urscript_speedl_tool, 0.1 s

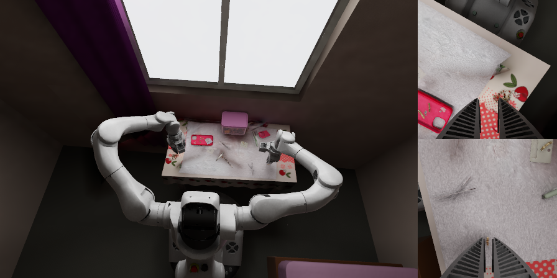R 369 1343 531, -2 100 1, 25 0 97, 12. L -194 1274 580, 0 100 0, -90 0 -43, 29. Camera 1389, -1 89 46, 100 1 0

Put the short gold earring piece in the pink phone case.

speedl(in_tool([-0.014, 0.011, -0.007, -0.03, 0.00, -0.04]), a=5) # right
rq_move(227) # right
speedl(in_tool([0.000, 0.000, 0.000, 0.00, 0.00, 0.00]), a=5) # left
rq_move(190) # left
